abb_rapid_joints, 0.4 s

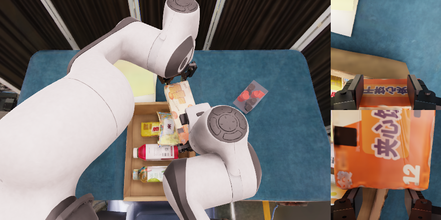R joints 10 -23 13 -156 7 137 -48, 362 -103 213, 4 2 -100, 34 -94 0, 44. L joints -20 24 -5 -98 0 119 -89, 588 -25 214, -6 -2 -100, 33 -94 -1, 44. Camera 248 -4 876, 33 1 -94, 7 -100 1
T_ROB_R: MoveAbsJ [9.6,-22.6,13.0,-156.3,7.4,136.8,-48.1], vmax, fine, tool0;
T_ROB_R: g_MoveTo 43.7;
T_ROB_L: MoveAbsJ [-20.0,23.8,-5.0,-97.8,-0.4,118.9,-88.9], vmax, fine, tool0;
T_ROB_L: g_MoveTo 43.7;

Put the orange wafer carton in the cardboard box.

T_ROB_R: MoveAbsJ [13.5,-25.8,18.7,-158.8,10.3,137.6,-37.8], vmax, fine, tool0;
T_ROB_R: g_MoveTo 43.9;
T_ROB_L: MoveAbsJ [-18.2,15.5,-5.5,-110.9,-1.4,123.0,-84.2], vmax, fine, tool0;
T_ROB_L: g_MoveTo 43.9;
